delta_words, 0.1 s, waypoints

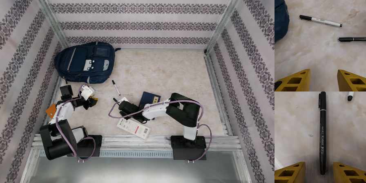R -80 926 389, -43 77 47, 73 -2 69, 32. L -269 859 447, 56 62 56, 69 4 -72, 31. Camera 954, 0 87 49, 100 0 0

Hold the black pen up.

R left 6 down 13 away 12 tipaway 1 tipleft 1 close 1 L left 1 tipaway 0 close 1
